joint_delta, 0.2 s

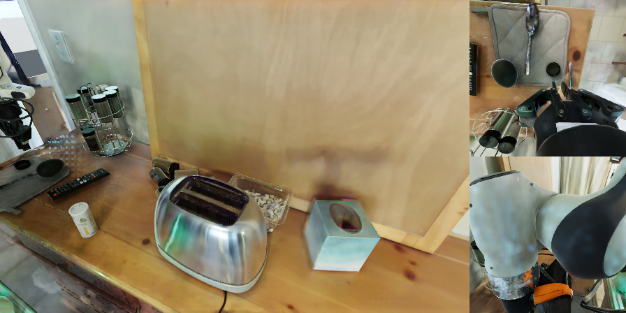R joints 25 8 22 -128 0 134 41, 360 388 72, -3 1 -100, -12 99 1, 19. Camera 81 -555 536, 74 34 -57, 45 -89 5

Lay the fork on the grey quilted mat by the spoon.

R511563501560476518489501
